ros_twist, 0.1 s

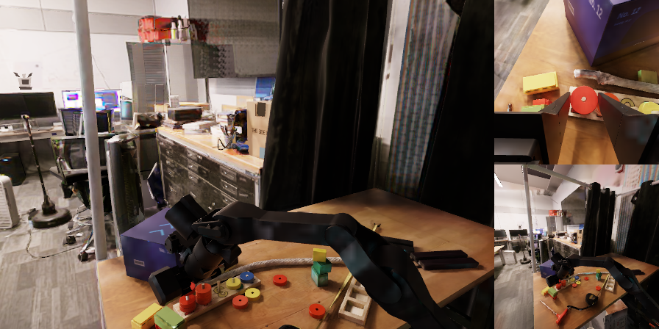R 574 166 74, 61 1 -79, 2 -100 0, 33. Camera 51 462 506, 71 -65 -27, -68 -73 -2

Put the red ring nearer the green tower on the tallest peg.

twist: {linear: {x: 0.000, y: 0.000, z: -0.031}, angular: {x: 0.01, y: -0.03, z: 0.01}}
gripper: {position: 0.027}
